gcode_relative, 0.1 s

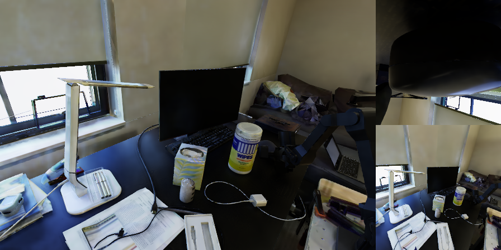R 340 -372 44, 36 -80 -48, 88 47 -11, 86. Camera 242 549 558, 51 -73 -45, -79 -61 8

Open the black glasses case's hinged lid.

G91 G1 X0.3 Y-0.6 Z0.8 A-0.2 B-0.1 C-0.1 S86.0
